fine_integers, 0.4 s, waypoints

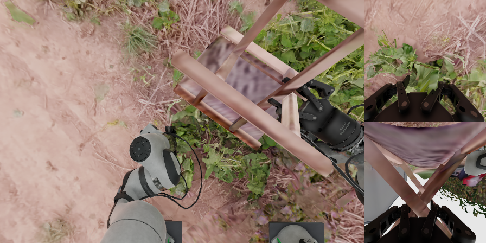R 567 -66 578, 58 82 0, -82 58 -1, 53. L 418 195 145, -2 -23 -97, 100 4 -3, 76. Camera 487 145 1055, 3 3 -100, -1 -100 -3
56712,-6579,57814,-7490,14331,7398,5333,41836,19482,14485,20625,21593,-2724,7571

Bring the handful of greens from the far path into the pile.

56717,-6568,57815,-7493,14330,7404,1332,40888,14133,13275,20917,22425,-1097,7570
